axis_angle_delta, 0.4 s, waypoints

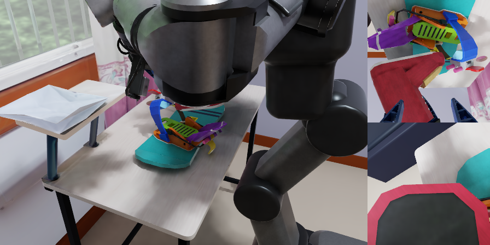R 244 -15 272, -20 71 -67, 84 -23 -50, 80. L 283 159 313, 3 -59 -81, 100 6 0, 46. Camera -64 816 601, 35 -79 -50, -91 -41 0

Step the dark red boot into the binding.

right position: 1.1 1.3 -2.8; rotation: 0.41 -0.88 0.24 1.2; gripper: 3.9
left rotation: 0.20 -0.73 -0.65 0.1; gripper: 4.5
